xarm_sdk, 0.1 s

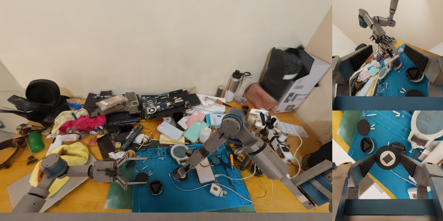R 357 -66 89, 0 38 -93, 64 -71 -29, 65. L 332 88 178, 1 -100 1, -77 -1 -64, 81. Base. Camera 50 2 766, 74 1 -67, 0 -100 -1
right.set_servo_cartesian([357.3, -66.3, 88.7, -162.4, -13.7, 37.4])
right.set_gripper_position(594)
left.set_servo_cartesian([332.1, 87.6, 178.4, -89.3, -50.5, 179.9])
left.set_gripper_position(741)
base.move(0.0, 0.0, 0.0)

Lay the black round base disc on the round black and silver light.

right.set_servo_cartesian([359.1, -66.9, 82.4, -166.6, -10.5, 38.8])
right.set_gripper_position(549)
left.set_servo_cartesian([331.8, 95.3, 177.7, -89.2, -50.5, 179.9])
left.set_gripper_position(754)
